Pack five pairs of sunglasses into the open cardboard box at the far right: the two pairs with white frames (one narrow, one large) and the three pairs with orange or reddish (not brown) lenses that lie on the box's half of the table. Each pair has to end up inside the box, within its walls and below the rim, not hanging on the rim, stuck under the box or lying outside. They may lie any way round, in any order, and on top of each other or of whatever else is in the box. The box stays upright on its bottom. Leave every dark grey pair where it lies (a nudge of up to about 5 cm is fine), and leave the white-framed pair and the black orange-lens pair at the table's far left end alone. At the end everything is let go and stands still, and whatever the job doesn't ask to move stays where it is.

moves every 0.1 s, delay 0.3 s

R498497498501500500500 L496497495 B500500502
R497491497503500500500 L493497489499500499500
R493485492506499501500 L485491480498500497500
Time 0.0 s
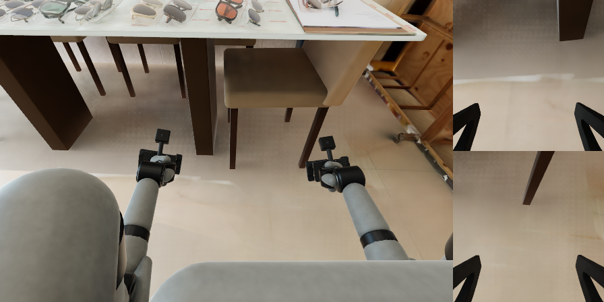C546 R589657383513567573598479501089e578604266 L443651385484562577597523502089e457602265

R491481489507499502500 L479491471496500496500
R489477483509499503500 L471485462496499496500
R487472480511499503500e491512464 L468482456495500495500
R483466477514498504500e488511459 L464480452495500495500
R480464475515498504500 L464481451495500495500
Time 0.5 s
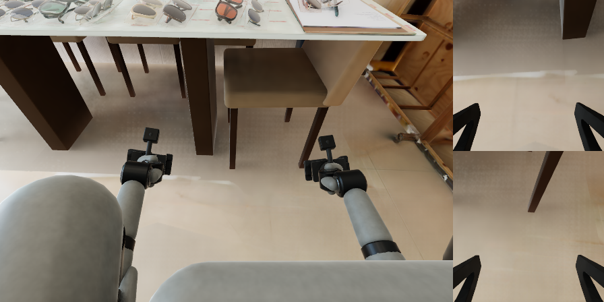C546 R584650380510561579598482502089e577606259 L436644378486563576598520502089e452603258

R477463474515497505500 L467481451495500494500
R478462475515498505500 L468481451495501494500
R479466477513498504500 L468480452495501494500
R482470479512498503500 L468481452494500494500
R484475483510498503500e489500477 L473484459495500495500
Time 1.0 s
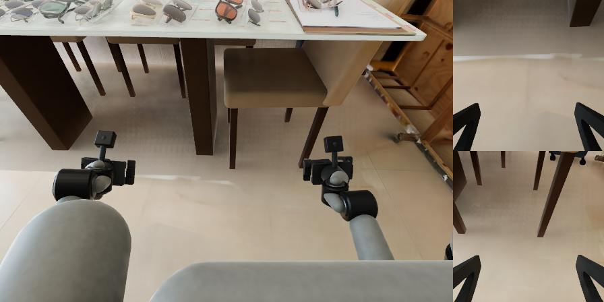C546 R575632369503540592599489501089e573610241 L417630356491568573599511502089e443601241

R487480485508498503500e489500481 L478487465496501496500
R490484489506499502500 L485492473497501496500
R492486492505499501500 L488495479497500497500
R494489495504499500500 L494498486497500497500
R495490496503499500500 L495500488498500497500
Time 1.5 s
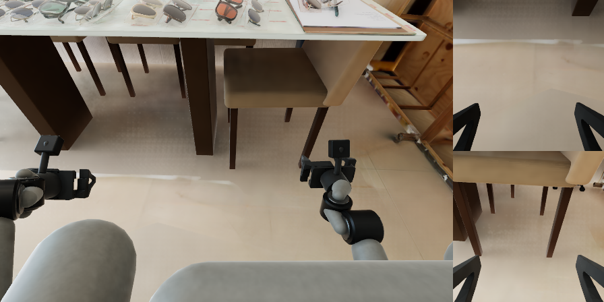C546 R568619361500524597600495502089e569610228 L402619337496572569600504502089e437596230

R497494498 L498501493
R498496499 L500504495
R499497499 L501504497
R499498499 L501504497
R499497499 L501504497
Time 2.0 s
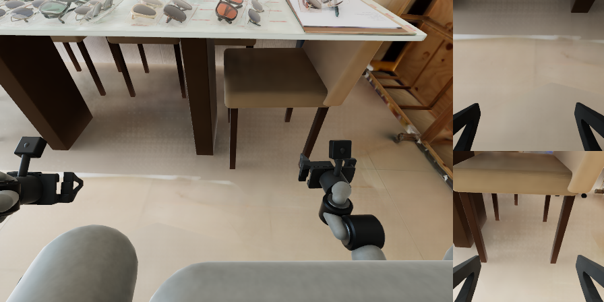C546 R566616359498519598600497502089e568610226 L399616332498573568600502501089e436594227

R499498500 L501504498
L500503498
hold
hold
R500492500e500493500 L500494499e500493500
R500485500e500486500 L500486500e500486500
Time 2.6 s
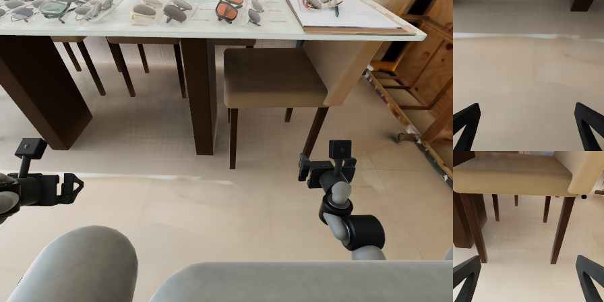C546 R566615359498519598600496503089e568609225 L399617332499574567600501501089e436594226

R500480500e500480500 L499480500e500480500
R500478500e500478500 L499477500e500478501
R500478500e500478500 L499477500e500478501
R500478500e500478500 L499477501e500478501
R500478500e500478500 L500477501e500478501
R500478500e500478500 L500477501e500478501
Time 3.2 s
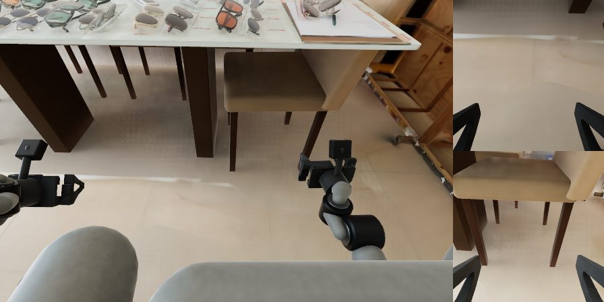C546 R564615358500519598600496501089e563610225 L397618334501574567600500499089e431595228

R500478500e500478500 L500477501e500478501
R500478500e500478500 L500477501e500478500
R500478500e500478500 L500477501e500477500
R500478500e500478500 L500477500e500477500
R500478500e500478500 L500477500e500478500
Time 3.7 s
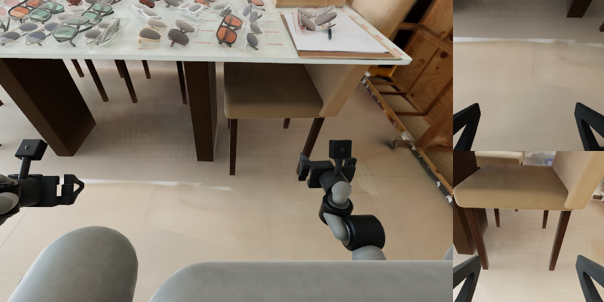C546 R567614358500519598600496501089e566609225 L400617334501574567600500499089e434594228

R500478500e500478500 L500477500e500478500
R500478500e500478500 L500477500e500478500
R500478500e500478500 L499477501e500478501
R500478500e500478500 L499476501e500478501
R500478500e500477500 L500477500e500477500
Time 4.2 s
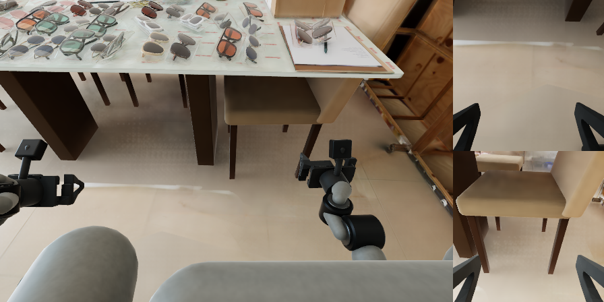C546 R565614358499519598600496502089e566609225 L398616333500574567600500500089e434593227

R500478500e500477500 L500478500e500477500
R500478500e500478500 L500477500e500477500
R500479500e500478500 L500477501e500478501
R500479500e500478500 L500477501e500478501
R500478500e500478500 L499477501e500478500
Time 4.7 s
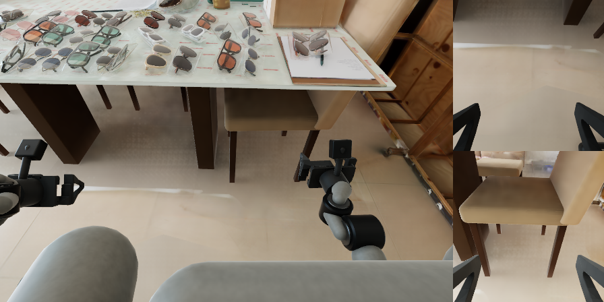C546 R568613361499519598600496502089e568608228 L401615336500574567600500500089e436592230

R500478500e500478500 L499477500e500478500
R500478500e500478500 L500478500e500478500
R500478500e500478500 L500478500e500478500
R500478500e500478500 L500477500e500477500
R500478500e500478500 L499477500e500477500
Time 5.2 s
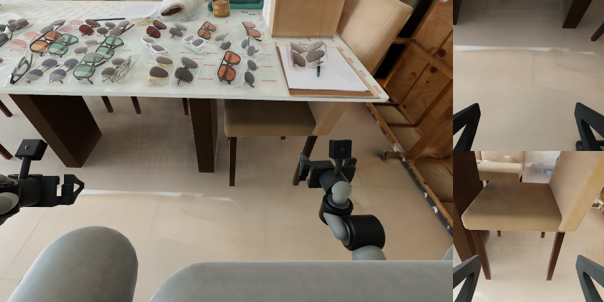C545 R565614358500519598600496501089e565609225 L398617334501574567600500499089e433594228

R500478500e500477500 L499477500e500478500
R500478500e500478500 L499477501e500478501
R500478500e500478500 L500477501e500478501
R500478500e500478500 L500477500e500478500
R500478500e500478500 L500477500e500477500
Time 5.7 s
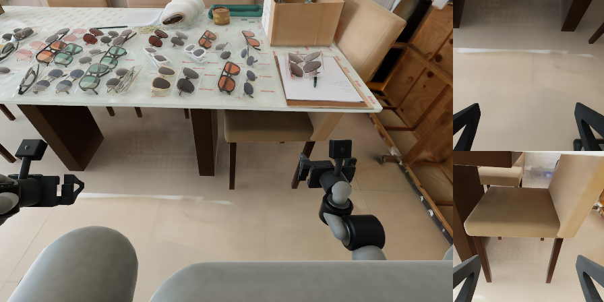C546 R564617361499519598600496502089e566612227 L398619335500574567600500500089e434596229

R500478500e500477500 L500477500e500477500
R500478500e500478500 L499476501e500477501
R500478500e500478500 L499477501e500478501
R500479500e500478500 L499477500e500478500
R500478500e500478500 L500478500e500478500
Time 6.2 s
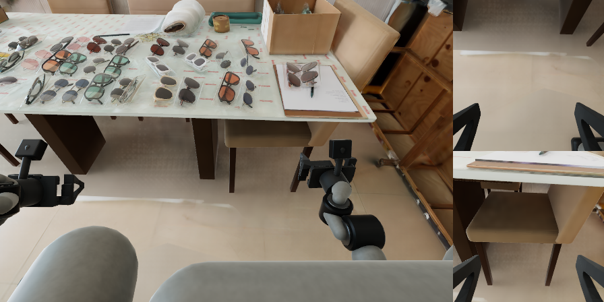C546 R563615355500519598600496501089e564610222 L397618331500574567600500499089e432595225

R500478500e500478500 L500477500e500477500
R500478500e500478500 L500477500e500478500
R500478500e500478500 L499477500e500478501
R500478500e500478500 L499476501e500478501
R500478500e500477500 L500476501e500477501
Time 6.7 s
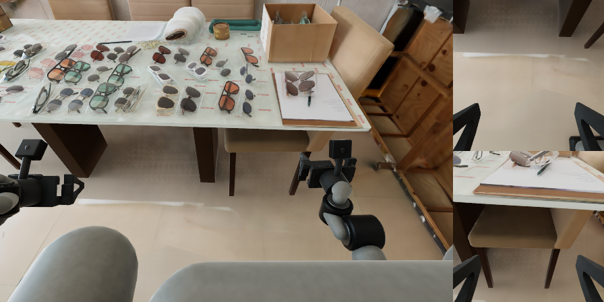C545 R563614359499519598600496502089e564609226 L397617334500574567600500500089e432594228

R500478500e500477500 L500477500e500477500
R500478500e500478500 L500478500e500477500
R500478500e500478500 L500477500e500478500
R500479500e500478500 L499477501e500478501
R500479500e500478500 L499477501e500478501
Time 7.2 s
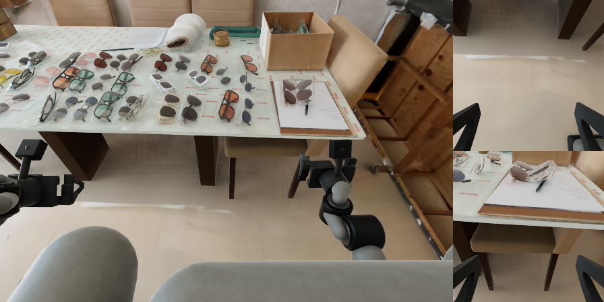C546 R565615358501519598600496500089e564610225 L398617335501574567600500498089e431594229

R500478500e500478500 L500477501e500478500
R500478500e500478500 L500477500e500478500
R500478500e500478500 L500477500e500477500
R500478500e499478500 L500478500e500477500
R500478500e500478500 L499477500e500478500
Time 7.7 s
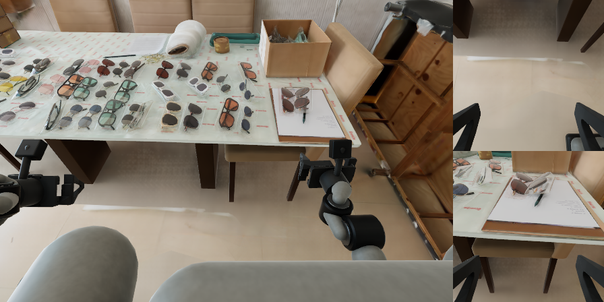C546 R566617357500519598600496501089e565612224 L399619333501574567600500499089e433596228

R500478500e500478500 L500477500e500478500
R500478500e500478500 L500477500e500478500
R500478500e500477500 L499477500e500477500
R500478500e500477500 L499476501e500477501
R500484500e500484500 L499482501e500484501
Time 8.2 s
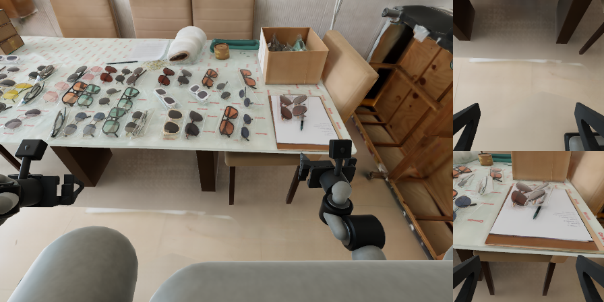C546 R567610356499519598600496502089e567605223 L400612330500574567600500500089e435590225

R500491500e500491500 L500490501e500491500
R500497500e499496500 L500497500e500496500
Re500498500 Le500498500
Re500498500 Le500499500
Re500499500 L500498500e500499501
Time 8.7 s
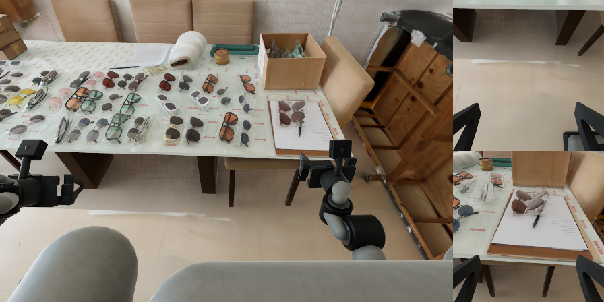C546 R559615363499519598600496502089e561609230 L393617337500574567600500500089e429594232

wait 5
R500492500e499492500 L499492500e500492500
R500485500e499485500 L500485500e500485501
R500479500e500480500 L500479500e500480500
R500478500e500478500 L500478500e500478500
R500477500e500478500 L500478500e500478500
R500477500e500478500 L500478500e500478500
R500477500e500478500 L500478500e500478500
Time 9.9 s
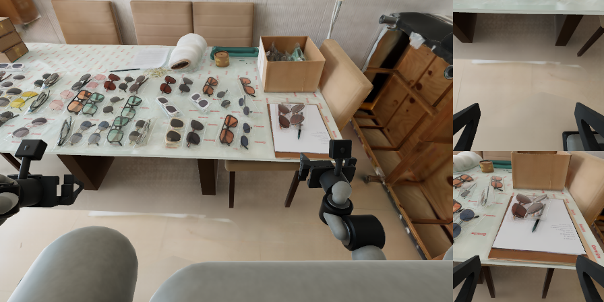C546 R566614359499519598600496502089e567609226 L399617333500574567600500500089e435594228

R500477500e499478500 L500478500e500477500
R500477500e499478500 L500478500e500477500
R500477500e500478500 L500478500e500478500
R500478500e500478500 L500477501e500478500
R500477500e500478500 L500478501e500478500
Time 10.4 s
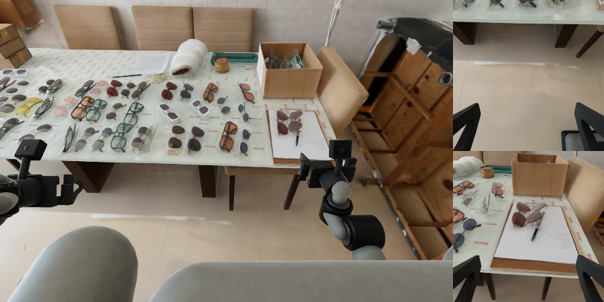C546 R563616357499519598600496502089e564611224 L397619332500574567600500500089e432596226

R500477500e500477500 L500478500e500478500
R500477500e500477500 L501478500e500478500
R500477500e500478500 L501478500e500478500
R500480500e500480500 L500481500e500480500
R500487500e500487500 L500488500e500487500
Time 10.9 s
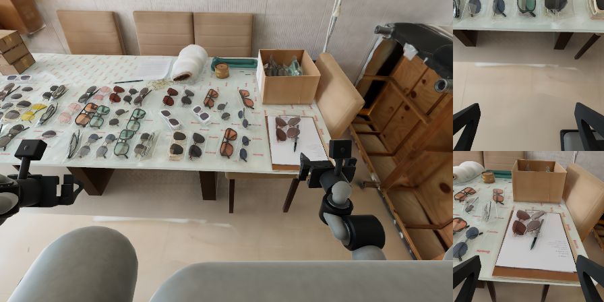C546 R564612356499519598600496502089e565607223 L397614330500574567600500500089e433592225

R500493500e500493500 L501493501e500493500
R500498500e499498500 L501497501e500498500
Re499499500 Le500499500
Re500499500 Le500499500
hold
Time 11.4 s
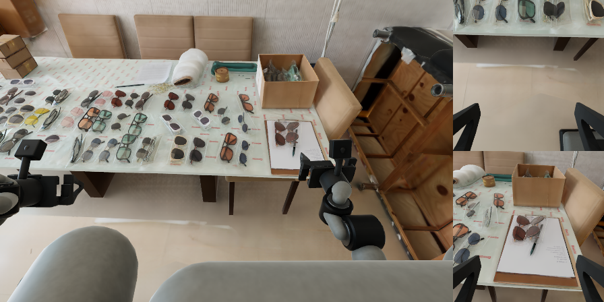C546 R569614361499519598600496501089e570609228 L402617335500574567600500500089e438594230

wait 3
B504497500
B508494500
B513492500
B516490500
B517489500
B517489500
B516489500
B516489500
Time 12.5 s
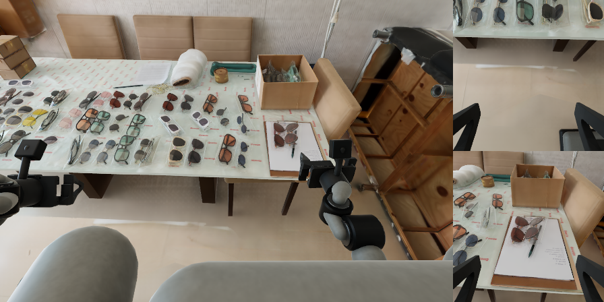C546 R569615358500519598600496501089e570610225 L403617333500574567600500500089e438594228

B516489500
B517489500
B517489500
B517489500
B517489500
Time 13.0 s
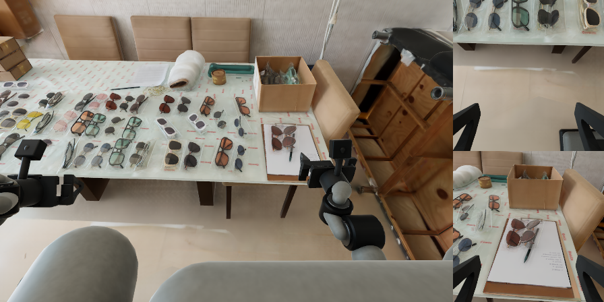C546 R566616360500519598600496501089e565611227 L399618336500574567600500499089e433595230

B516489500
B516489500
B516489500
B517489500
B517489500
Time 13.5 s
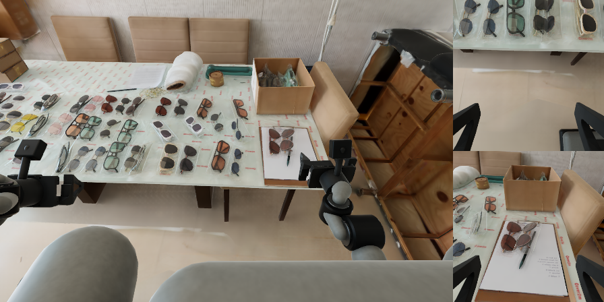C545 R564615360500519598600496501089e565610227 L398617335500574567600500500089e433594230

B517489500
B517489500
B516489500
B516489500
B516489500
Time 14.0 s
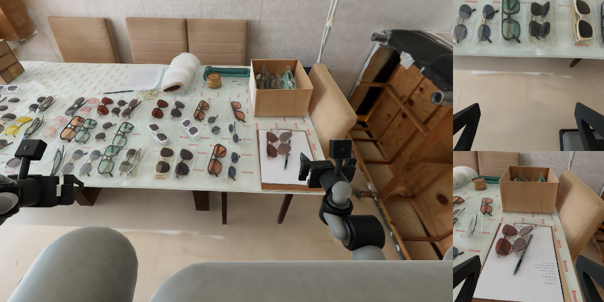C546 R566615363499519598600496502089e567610230 L400617337500574567600500500089e435594232

B517489500
B517489500
B517489500
B517489500
B516489500
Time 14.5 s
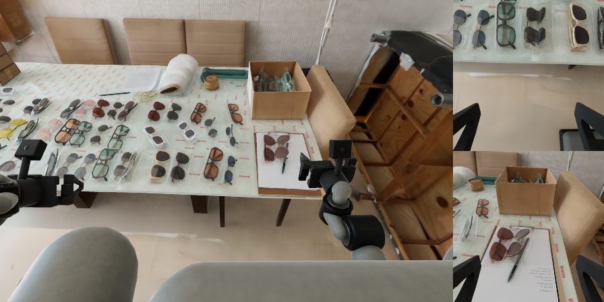C546 R564615360499519598600496502089e565610227 L397617334500574567600500500089e433594229

B516489500
B516489500
B517489500
B517489500
B517489500
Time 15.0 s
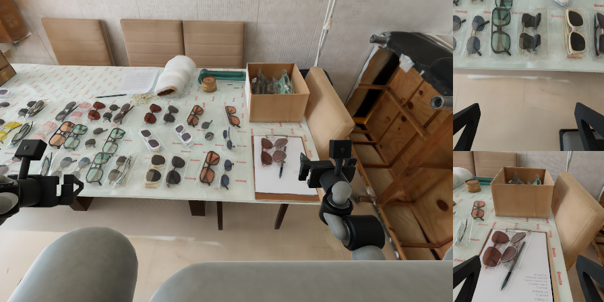C546 R565619356500519598600496500089e565614223 L398622332501574567600500499089e432599226

B517489500
B516489500
B516490500
B516490500
B517490500
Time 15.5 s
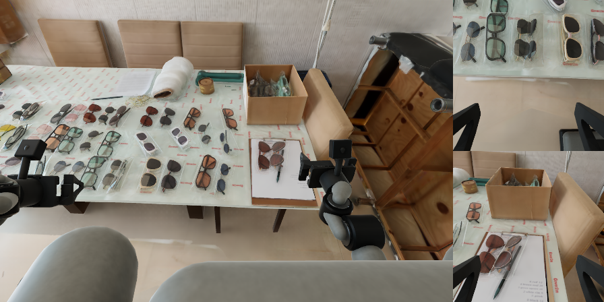C546 R565616359498519598600496503089e567611226 L399619332499574567600500501089e435596227

B517489500
B517489500
B517489500
B516489500
B516489500
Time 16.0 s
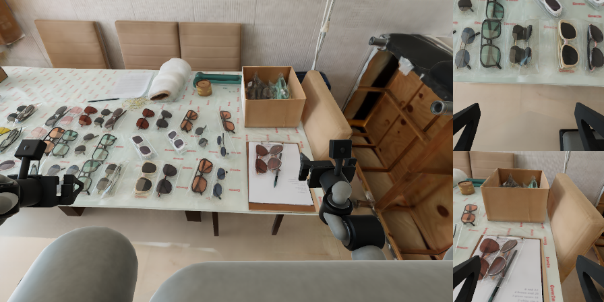C546 R567617356500519598600496501089e567612223 L400620331500574567600500500089e435597225

B516489500
B517489500
B517489500
B517489500
B517489500
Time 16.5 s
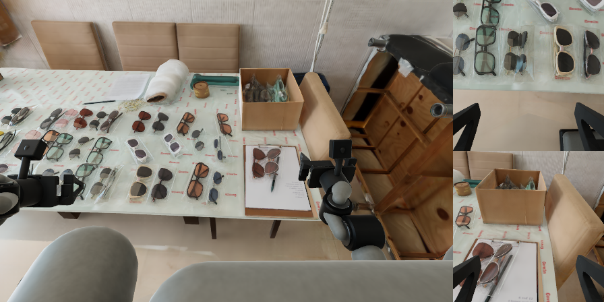C546 R564616359500519598600496501089e564611226 L397618334500574567600500500089e432595228

B516489500
B516489500
B516489500
B517489500
B517489500
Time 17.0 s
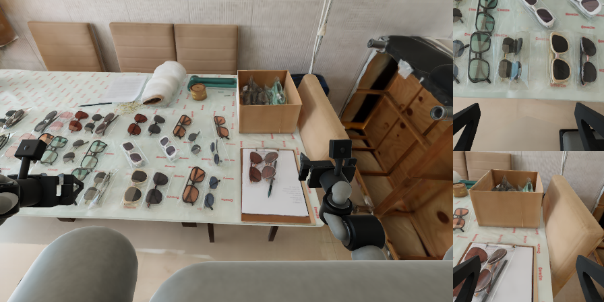C546 R564615360500519598600496501089e564611227 L398618335500574567600500500089e432595230

B517489500
B517489500
B516489500
B516489500
B516489500
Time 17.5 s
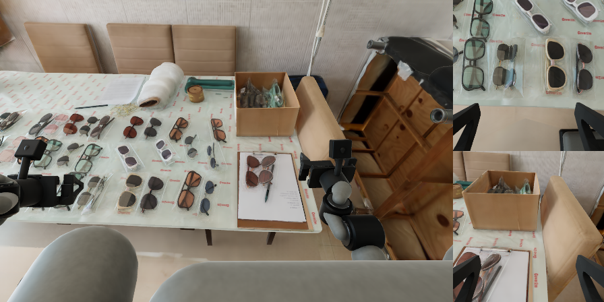C546 R563617359499519598600496502089e564612226 L396619333500574567600500500089e431596228

B517489500
B517489500
B517489500
B517489500
B516489500
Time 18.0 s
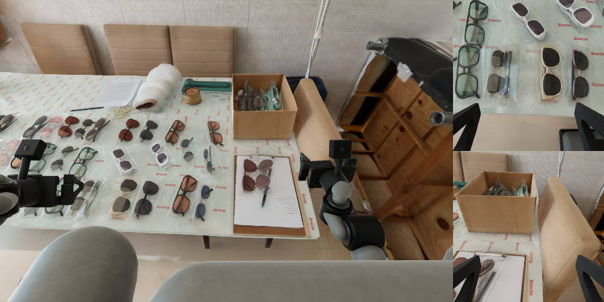C546 R566617360501519598600496500089e565612226 L399619336501574567600500499089e433596230

B516489500
B516489500
B517489500
B517489500
B517489500
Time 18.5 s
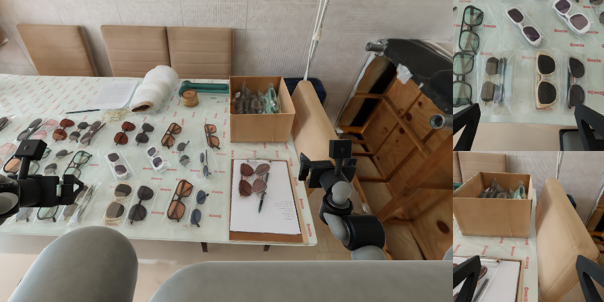C546 R562615358499519598600496502089e564610225 L396617332500574567600500500089e432594226

B517489500
B517489500
B516489500
B516489500
B516489500
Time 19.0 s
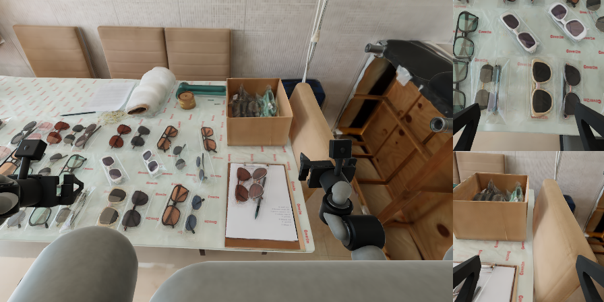C546 R564614359499519598600496501089e564609226 L397617334500574567600500500089e432594228

B517489500
B517489500
B517489500
B517489500
B516489500
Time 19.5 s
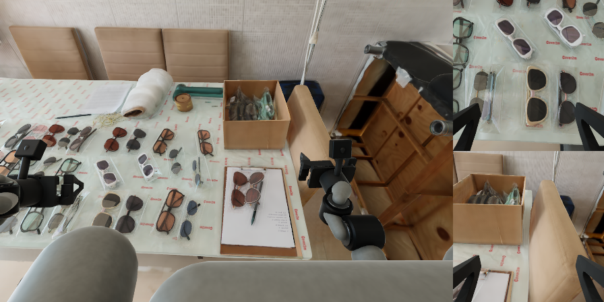C546 R564614361500519598600496501089e564609228 L397616336500574567600500500089e432593230

B516490500
B516490500
B517490500
B517489500
B517489500
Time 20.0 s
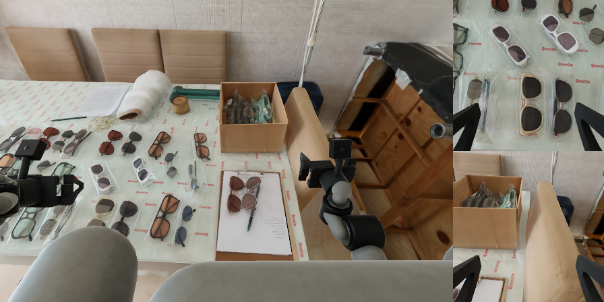C547 R563616355501519598600496500089e561611222 L396619333501574567600500498089e429596227

B517489500
B516489500
B516489500
B516489500
B517489500
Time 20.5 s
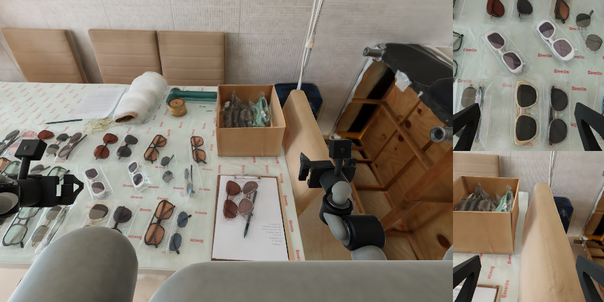C546 R562612358500519598600496501089e562607225 L395615333500574567600500500089e430592227

B517489500
B517489500
B517489500
B516489500
B516489500
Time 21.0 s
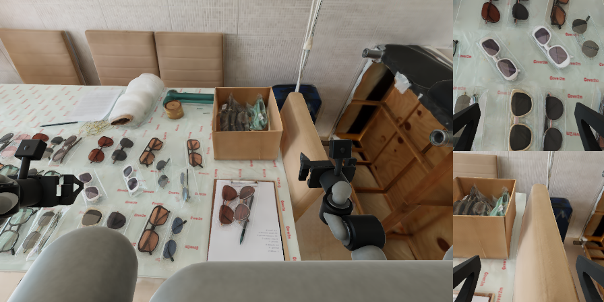C546 R563616360499519598600496501089e563611227 L396619334500574567600500500089e431596229

B516489500
B517489500
B517489500
B517489500
B517489500
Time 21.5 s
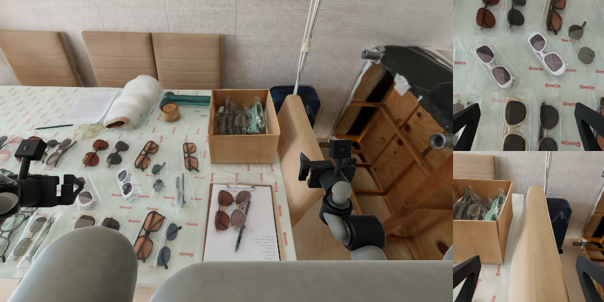C546 R561617357500519598600496501089e561612224 L395620333500574567600500499089e429597227

B516489500
B516489500
B516489500
B517489500
B517489500
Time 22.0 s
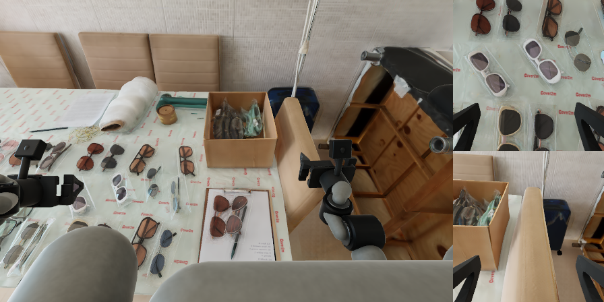C545 R565614360500519598600496500089e564609227 L398617336501574567600500499089e432594230

B517489500
B517489500
B516489500
B516489500
B516489500
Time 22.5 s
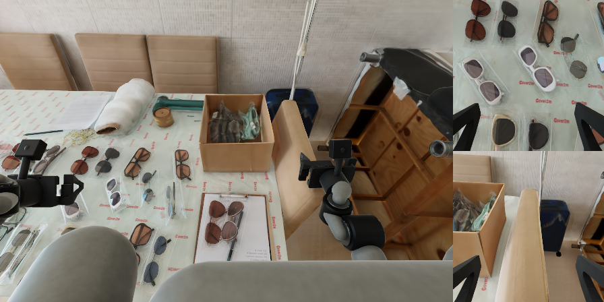C546 R563616360499519598600496502089e564611227 L397618334500574567600500500089e432595229

B517489500
B517489500
B517489500
B517489500
B516489500
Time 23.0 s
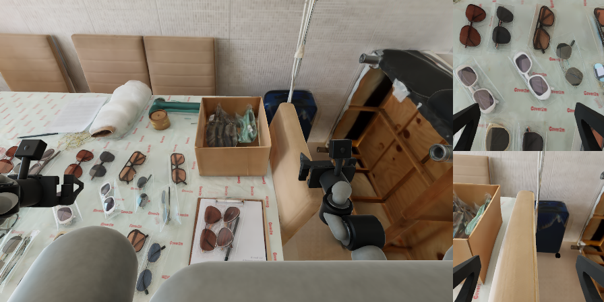C546 R568613356499519598600496502089e569608223 L401616330500574567600500500089e437593225

B516489500
B516489500
B517489500
B517489500
B517489500
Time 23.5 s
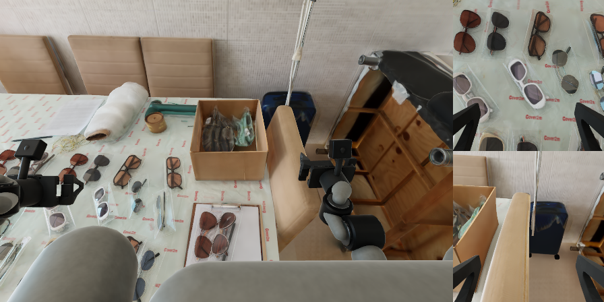C546 R565613359499519598600496502089e566608226 L399616333500574567600500500089e434593228

B517489500
B516489500
B516489500
B516489500
B517490500
